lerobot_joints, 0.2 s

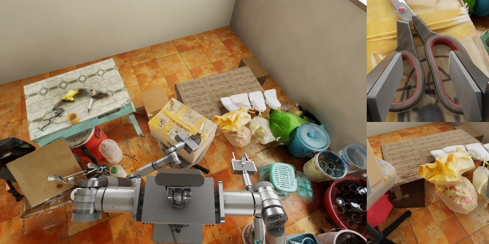R joints 60 -74 -77 -118 28 25 -6, 361 -413 152, 92 0 -40, -1 -100 -4, 80. L joints -99 -107 159 -102 18 76 -23, 449 -98 204, 54 -54 -65, -71 -70 -1, 32. Camera -92 -6 1440, 48 0 -88, 3 -100 2
{"right_j1.pos": 60.1, "right_j2.pos": -74.0, "right_j3.pos": -77.0, "right_j4.pos": -118.4, "right_j5.pos": 28.0, "right_j6.pos": 25.0, "right_j7.pos": -6.2, "right_grip.pos": 100, "left_j1.pos": -98.9, "left_j2.pos": -107.3, "left_j3.pos": 159.5, "left_j4.pos": -102.3, "left_j5.pos": 17.9, "left_j6.pos": 75.9, "left_j7.pos": -23.0, "left_grip.pos": 40}

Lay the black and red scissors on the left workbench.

{"right_j1.pos": 60.1, "right_j2.pos": -74.0, "right_j3.pos": -77.0, "right_j4.pos": -118.4, "right_j5.pos": 28.0, "right_j6.pos": 25.0, "right_j7.pos": -6.2, "right_grip.pos": 100, "left_j1.pos": -98.8, "left_j2.pos": -107.3, "left_j3.pos": 159.2, "left_j4.pos": -102.1, "left_j5.pos": 17.7, "left_j6.pos": 75.6, "left_j7.pos": -23.0, "left_grip.pos": 40}
